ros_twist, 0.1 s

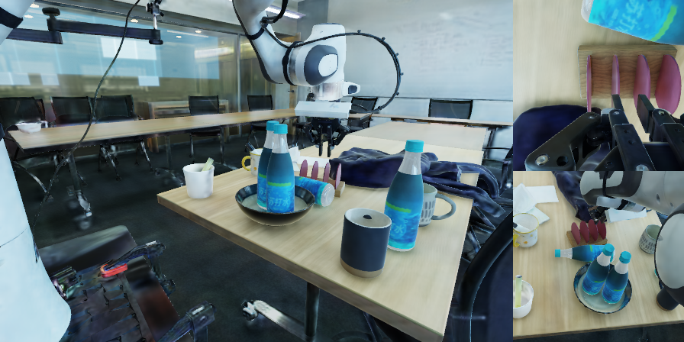R 753 109 136, 22 10 -97, -42 91 0, 22. Camera 91 -380 325, 60 74 -30, 78 -62 0

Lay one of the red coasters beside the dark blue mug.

twist: {linear: {x: 0.002, y: 0.003, z: -0.028}, angular: {x: 0.00, y: 0.00, z: 0.00}}
gripper: {position: 0.022}
